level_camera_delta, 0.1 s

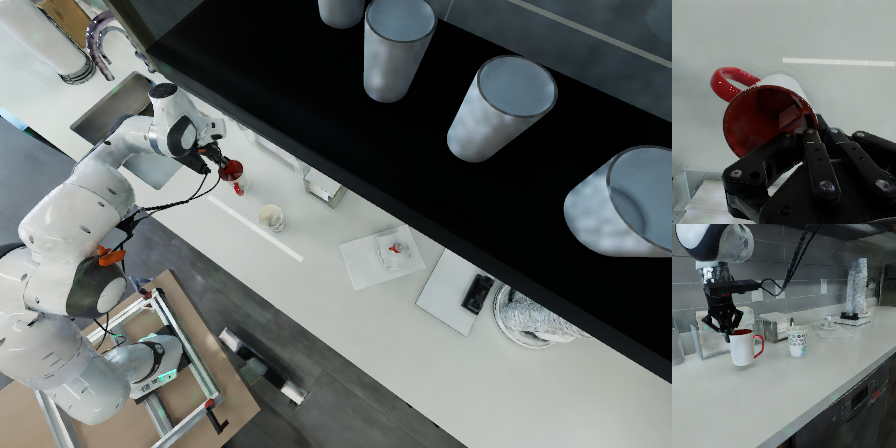R -416 859 490, 4 100 -6, -85 6 52, 6. Camera 982, 0 95 30, 100 0 0

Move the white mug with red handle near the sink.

R467486488502504497494
